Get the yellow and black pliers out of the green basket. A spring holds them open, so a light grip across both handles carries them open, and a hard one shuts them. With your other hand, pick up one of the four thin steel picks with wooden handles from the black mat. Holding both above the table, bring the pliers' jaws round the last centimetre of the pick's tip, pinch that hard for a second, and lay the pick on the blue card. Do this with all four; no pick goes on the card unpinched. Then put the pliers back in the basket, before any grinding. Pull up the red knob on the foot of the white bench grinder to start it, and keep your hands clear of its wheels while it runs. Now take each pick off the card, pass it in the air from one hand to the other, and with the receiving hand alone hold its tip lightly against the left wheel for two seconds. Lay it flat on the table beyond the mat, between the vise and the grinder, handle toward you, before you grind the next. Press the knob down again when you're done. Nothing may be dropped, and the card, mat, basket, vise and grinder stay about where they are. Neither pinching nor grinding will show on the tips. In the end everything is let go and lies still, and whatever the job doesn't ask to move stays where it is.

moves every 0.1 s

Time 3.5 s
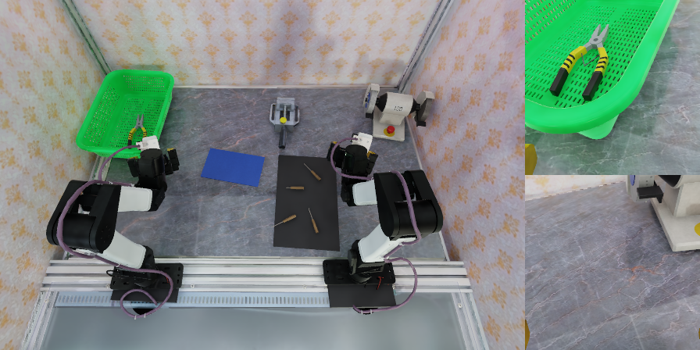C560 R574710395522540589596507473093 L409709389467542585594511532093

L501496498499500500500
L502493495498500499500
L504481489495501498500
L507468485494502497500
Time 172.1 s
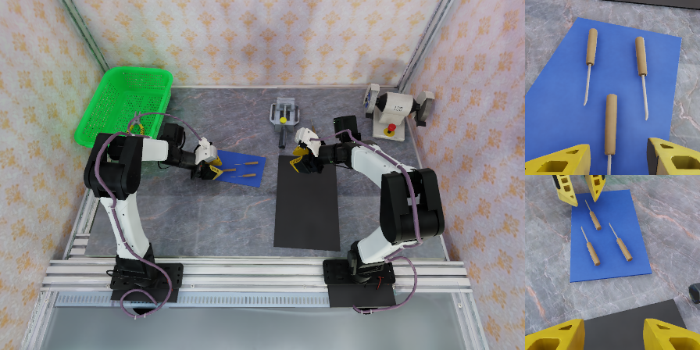C560 R523699377419554524529501596031 L466723382585553507509498400030

L508510507
L505513508
L505513508
L504513506
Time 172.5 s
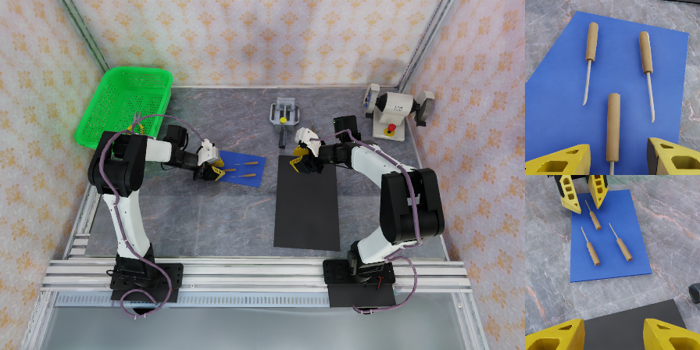C560 R523699377419554524529501596031 L467727383585553507510497401030

L503512504
L503509502
L503507501
L503506500
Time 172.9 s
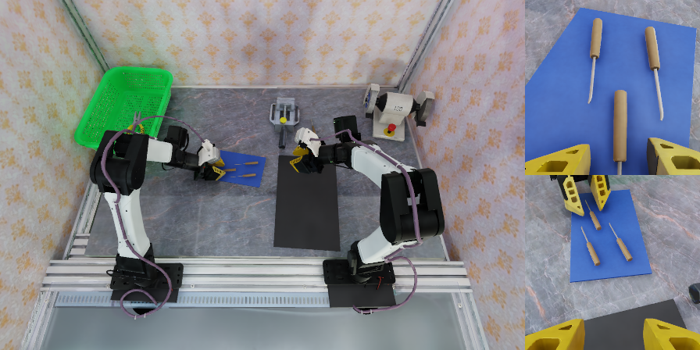C560 R523699377419554524529501596031 L467728384585552508510499400030

L503506499
L503506499
L503507499
L503506498
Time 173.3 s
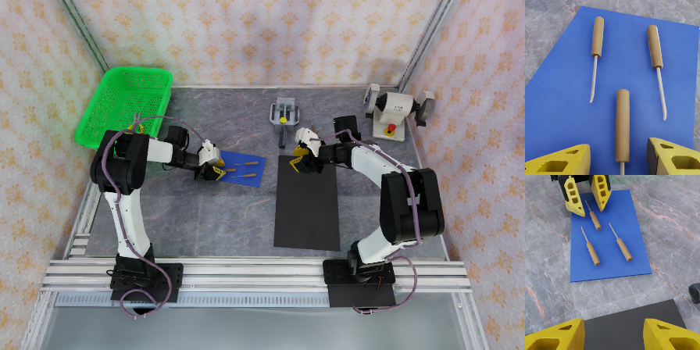C560 R523699377419554524529501596031 L467728385585553508510499400030

L502505498
L501502498
L500502498
L500502498
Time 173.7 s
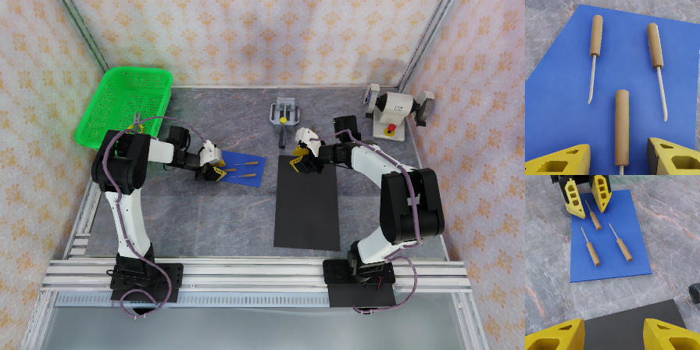C560 R523699377419554524529501596031 L468729385584553508510500400030

L500502498
L500502498
L500502498
L500502498
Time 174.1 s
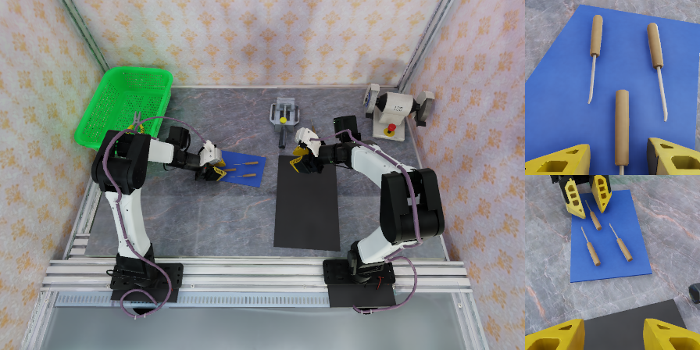C560 R523699377419554524529501596031 L468729385584553508510500400030

L500502498
L500501498
L500501498
L500501498499500501470
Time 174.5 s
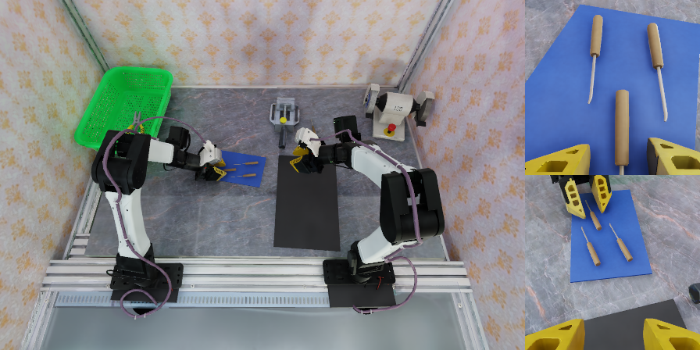C560 R523699377419554524529501596031 L468729385584553508510500400022

L500501498499500501470
L499501499499500501488
L499501499499500501494
L499501499499500501494
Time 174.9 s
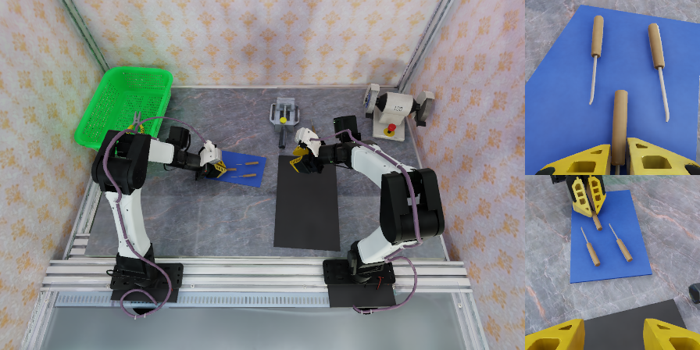C560 R523699377419554524529501596031 L468729385584553508510501400007

L499501499499500501495
L499494499501500501494
L499487499503500500494
L501469500502502500495
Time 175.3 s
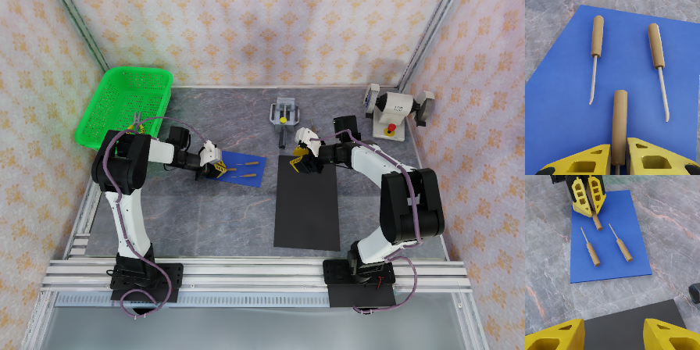C560 R523699377419554524529501596031 L468729384584553508510500400007

L503451500501503500495
L526436504503510499495
L548424512509517497495
L566425512511522495495
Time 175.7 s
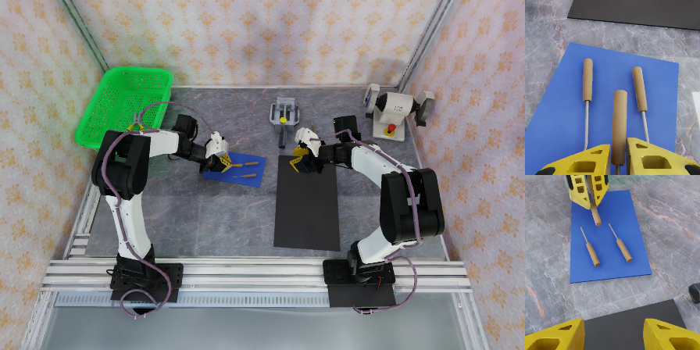C560 R523699377419554524529501596031 L477717384583556498500498400007

L569434505510523495495
L563450500506520496495
L558466497503518497495
L549478493501513498495
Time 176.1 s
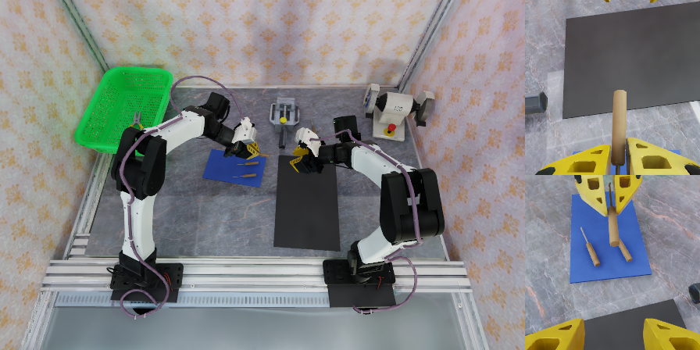C560 R523699377419554524529501596031 L499703384582555484478504402007

L544482492502510497495
L532484494502506497495
L525485500503503496495
L514485507503500495495
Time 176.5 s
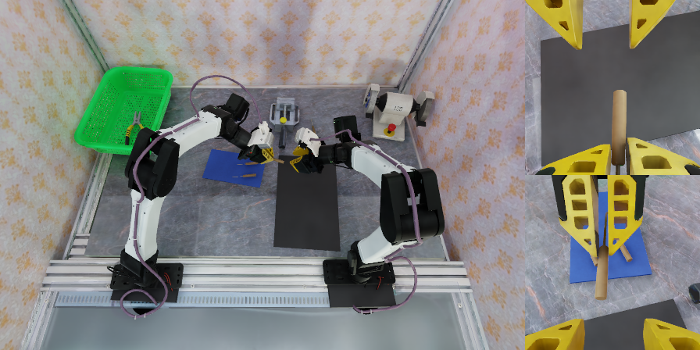C560 R523699377419554524529501596031 L509703379579557476470502405007

L508484510504499495495
L506483512504499494495
L506484511504500494495
L506483511505500494495
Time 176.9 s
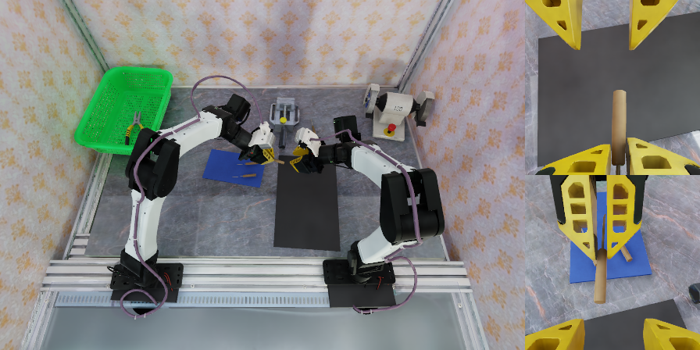C560 R523699377419554524529501596031 L509703379579557477471500404007

L506483511505500494495
L505484510505500494495
L505487509504501495495
L503490505503501496495
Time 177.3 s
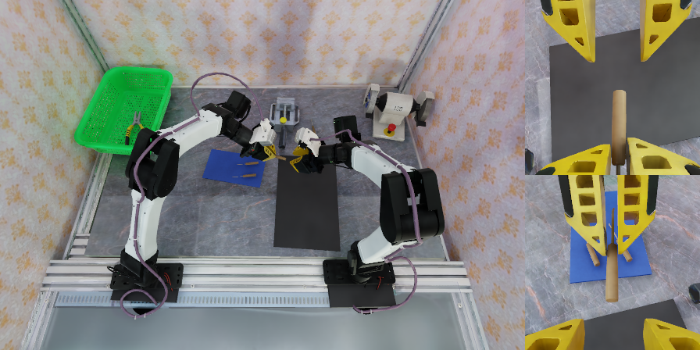C560 R523699377419554524529501596031 L510701381580556479471505404007

L502493502501501497495
L500498499
hold
hold
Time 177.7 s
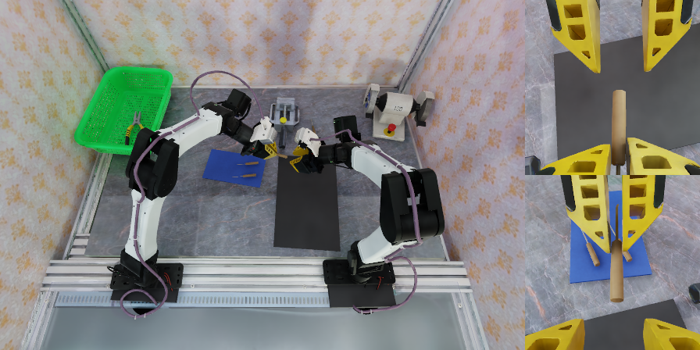C560 R523699377419554524529501596031 L511699381581554478471506405007

hold
hold
hold
hold
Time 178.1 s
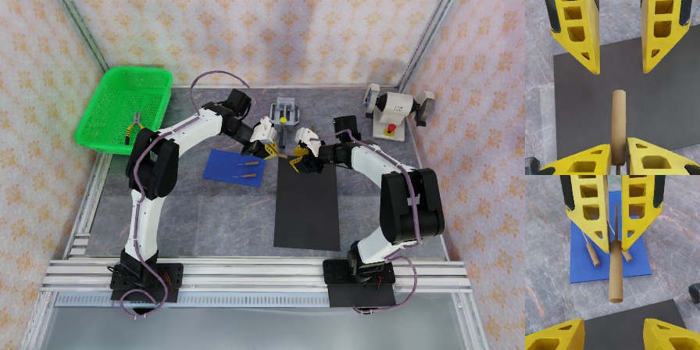C560 R523699377419554524529501596031 L511699381581554478471506405007

hold
hold
hold
hold
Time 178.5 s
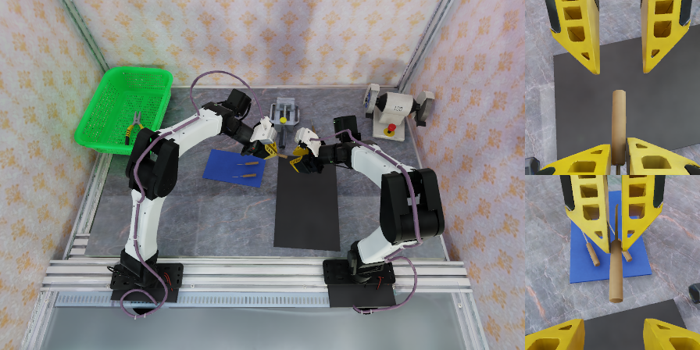C560 R523699377419554524529501596031 L511699381581554478471506405007

hold
hold
hold
hold
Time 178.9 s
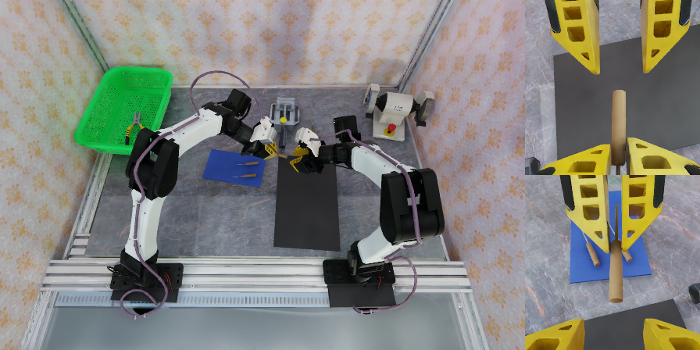C560 R523699377419554524529501596031 L511699381581554478471506405007

hold
hold
hold
hold
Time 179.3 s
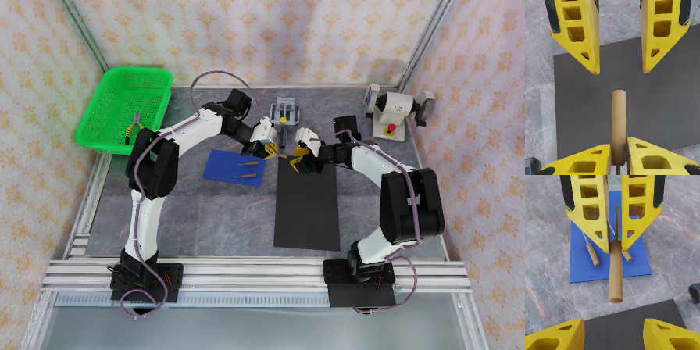C560 R523699377419554524529501596031 L511699381581554478470506405007

hold
hold
hold
hold
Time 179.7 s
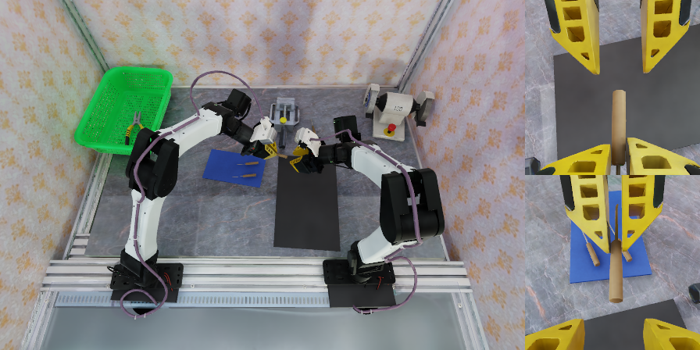C560 R523699377419554524529501596031 L511699381581554478470506405007

hold
hold
hold
hold
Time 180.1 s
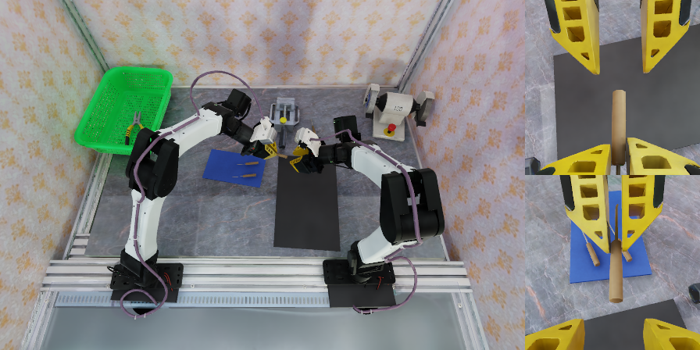C560 R523699377419554524529501596031 L511699381581554478470506405007

hold
hold
hold
hold
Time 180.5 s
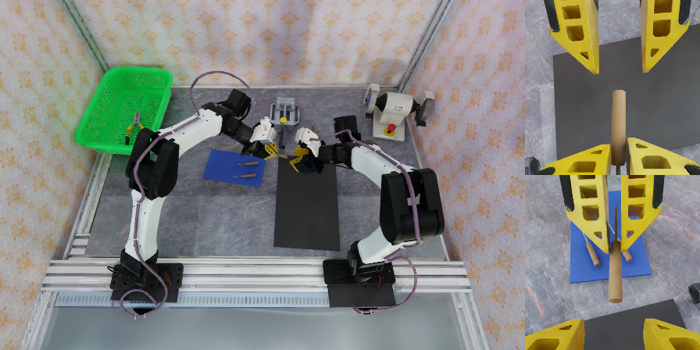C560 R523699377419554524529501596031 L511699381581554478470506405007

hold
hold
R494502502
R488503504500501500500
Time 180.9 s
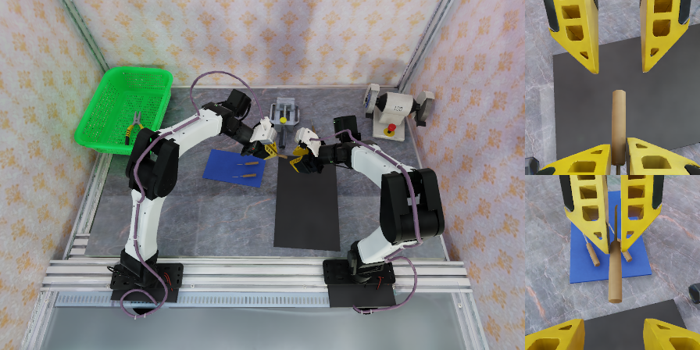C560 R522699377419554524529501596031 L511699381581554478470506405007

R482504506
R479507508
R482509510499503499500
R485511511498503499500
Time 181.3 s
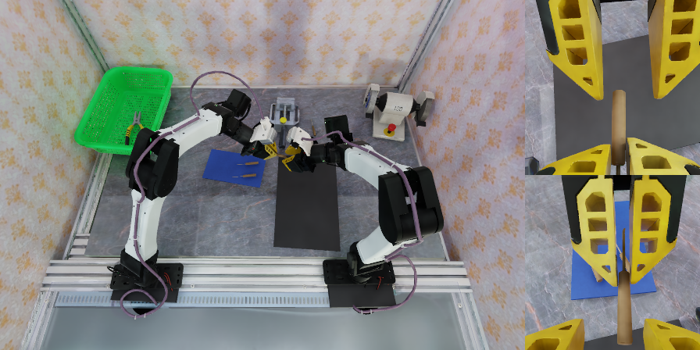C560 R516699377419553524528500596031 L511699381581554478470506405007

R491511510498503499500
R495508509498503499500
R497506508
R497506507
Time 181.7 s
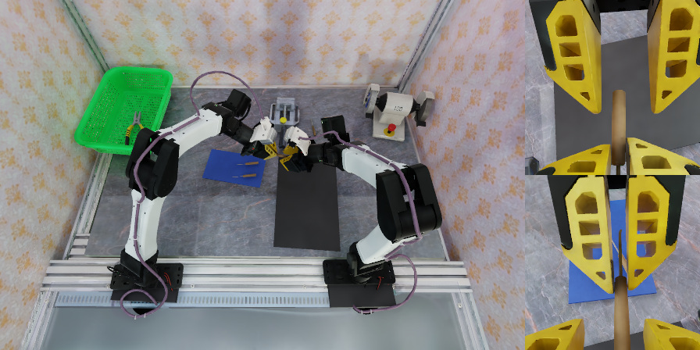C560 R515700378419554525530501595031 L511699381581554478470506405007

R497506506
R497506506
R497504505
R498501504
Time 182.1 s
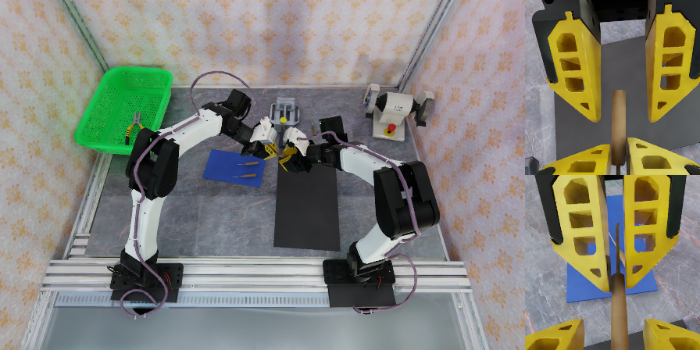C560 R515702379420555525531502595031 L511699381581554478470506405007

R499498504
R499497503
R500498502
hold
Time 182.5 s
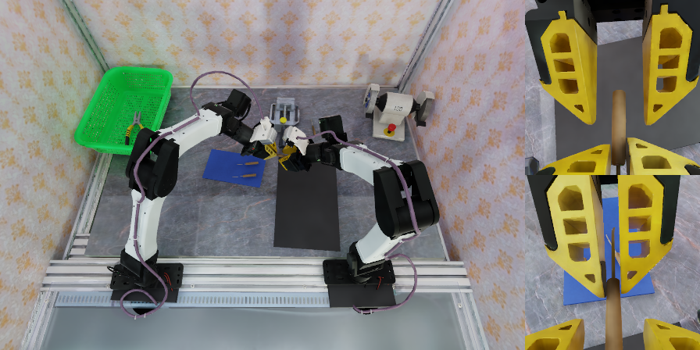C560 R515701380420554525531502595031 L511699381581554478470506405007

hold
R500500500500500500469
R500500500500500500469
R500500500500500500489
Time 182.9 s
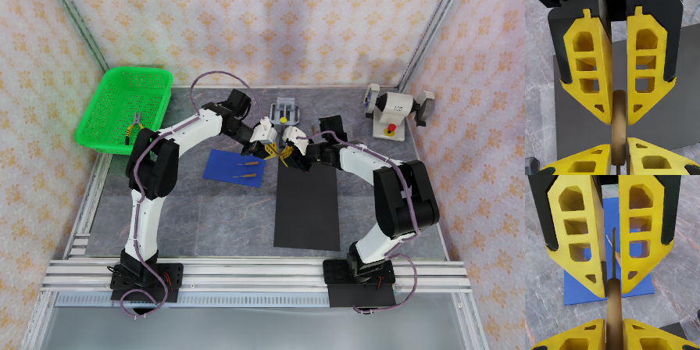C560 R515701380420554525531502595008 L511699381581554478470506405007

R500500500500500500493
R500500500500500500493
R500500500500500500493
hold
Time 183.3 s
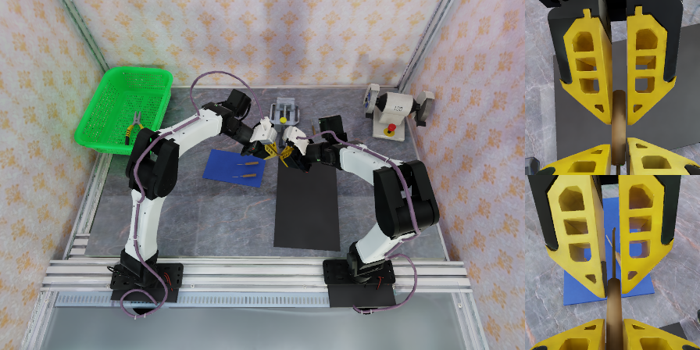C560 R515701380420554525531502595008 L511699381581554478470506405007

hold
hold
hold
hold
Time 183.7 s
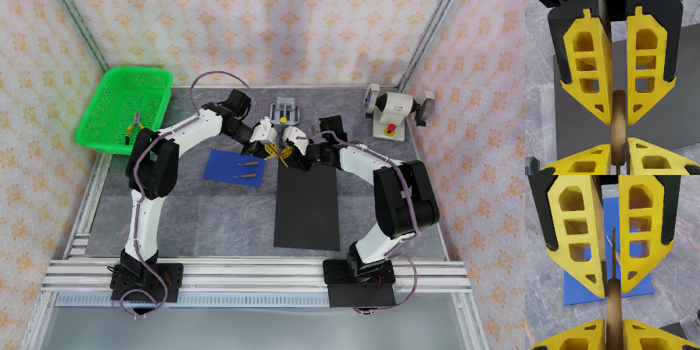C560 R515701380420554525531502595008 L511699381581554478470506405007

hold
hold
hold
hold
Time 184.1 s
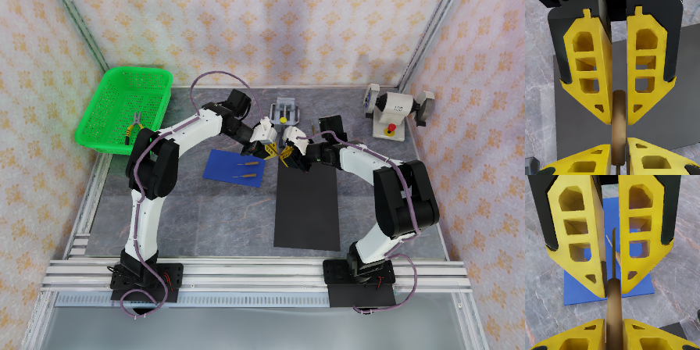C560 R515701380420554525531502595008 L511699381581554478470506405007

L500500500500500500525
L501500500500500500525
L500500500500500500519
hold
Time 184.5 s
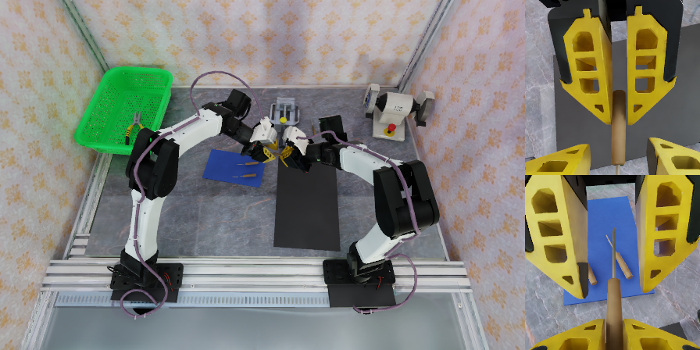C560 R515701380420554525531502595008 L511699381581554478470506405030

hold
hold
hold
hold
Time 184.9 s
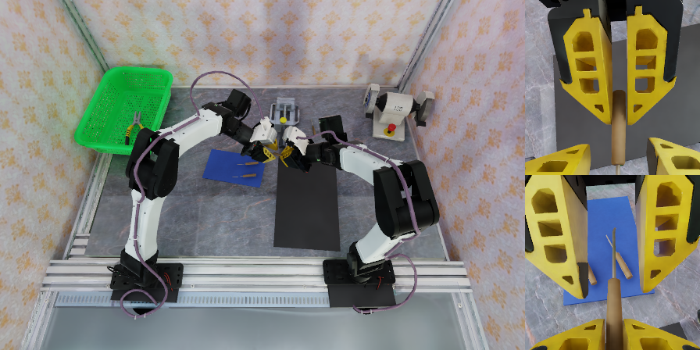C560 R515701380420554525531502595008 L511699381581554478470506405030

L495496501
L490493503
R507499498 L475492508500497499500
R514499496 L462491514500493499500
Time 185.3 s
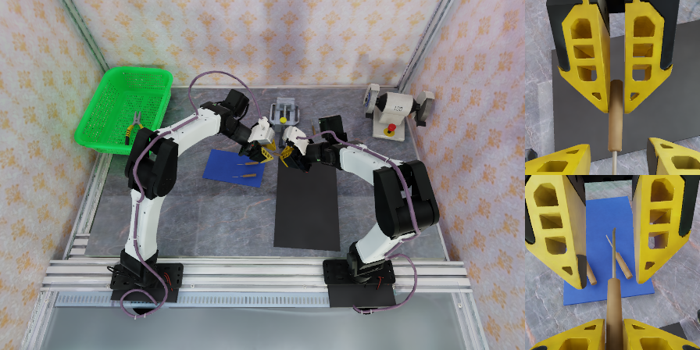C560 R515701380420554526531501595008 L508701382581555479472504404030

R535497494500503500493 L455509519499485499500
R554496490500507500493 L455522519499478498500
R565494497500518501493 L463527521502476497500
R564493502499526501493 L471526530506475497500
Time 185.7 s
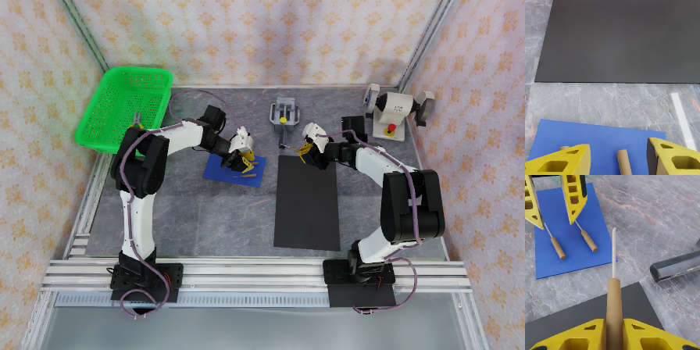C560 R532700383426555539546499589008 L492717382582556487491490401030

R560495510498532502493 L479518537510479496500
R561497521499538502493 L483512537511483496500
R564496527500542501493 L490503533512488496500
R566495530501544500493 L494502527510492498500
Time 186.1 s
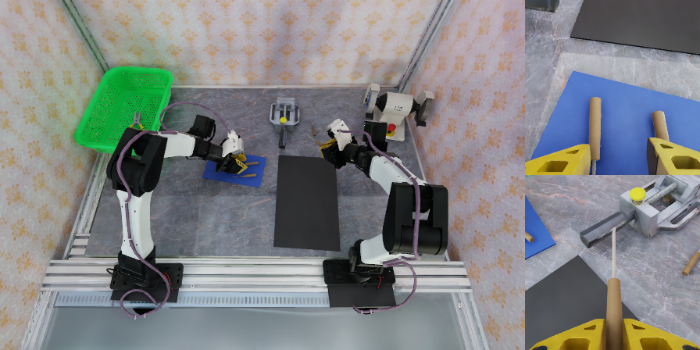C560 R550700389443556561574502567008 L486723388584555502506494400030

R568491532502546500493 L497501520507494499500
R571491533503547500493 L497501515505496499500
R573491532503548500493 L497500512504496500500
R575492533502549500493 L496500511503497500500
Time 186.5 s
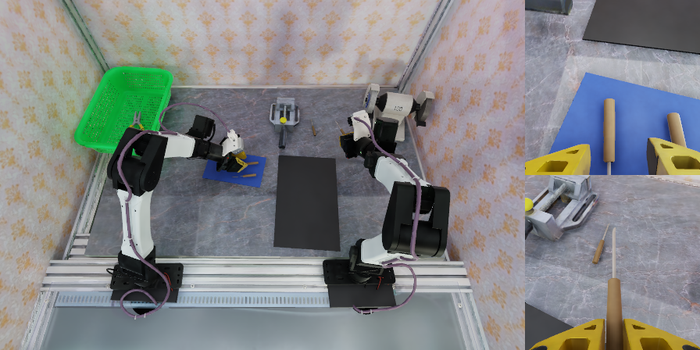C560 R568699399475556579595501530008 L486724389584554504508497400030

R575495534502547500493 L496500510503497500500
R574494535503546499493 L496500510503497500500
R560501531504536498493 L497500509503497500500
R546510527505527498493 L499500506
